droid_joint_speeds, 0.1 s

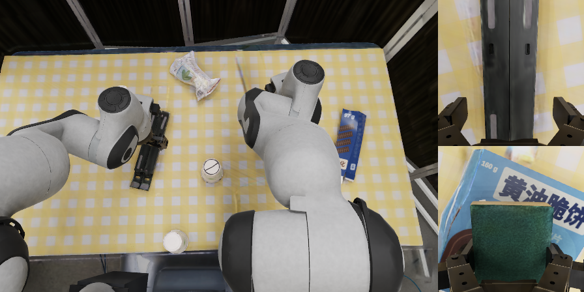R joints 23 26 -24 -122 17 144 -81, 574 -266 72, 0 -1 -100, 39 -92 1, 59. L joints 5 16 -15 -138 9 153 -55, 485 151 62, 0 0 -100, -14 -99 0, 80. Camera 209 -91 1012, 29 2 -96, 6 -100 0

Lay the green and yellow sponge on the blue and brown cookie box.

[0.00, 0.00, 0.00, 0.01, 0.00, -0.01, 0.00, 0.78, -0.01, 0.06, 0.01, 0.04, 0.02, 0.01, -0.03, 0.06]
